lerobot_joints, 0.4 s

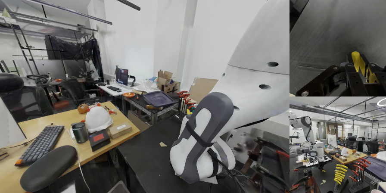R joints 45 57 -10 -120 69 173 22, 417 192 31, 0 0 -100, 79 61 0, 13. Camera 323 526 565, 70 -62 -36, -66 -75 1
{"j1.pos": 45.2, "j2.pos": 57.5, "j3.pos": -9.6, "j4.pos": -120.2, "j5.pos": 68.9, "j6.pos": 173.0, "j7.pos": 22.4, "grip.pos": 15}

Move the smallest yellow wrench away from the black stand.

{"j1.pos": 46.6, "j2.pos": 59.9, "j3.pos": -10.1, "j4.pos": -117.7, "j5.pos": 67.6, "j6.pos": 172.0, "j7.pos": 25.3, "grip.pos": 0}
